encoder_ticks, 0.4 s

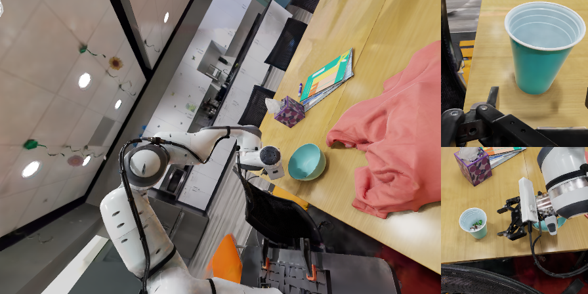R joints -14 36 8 -123 102 134 22, 598 83 92, 49 70 -52, 82 -57 0, 87. Camera 80 -564 568, 56 80 -22, 24 -42 -88
1888,2455,2142,645,3214,3577,2294,87

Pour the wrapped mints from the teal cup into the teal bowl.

1878,2455,2148,646,3227,3563,2285,87
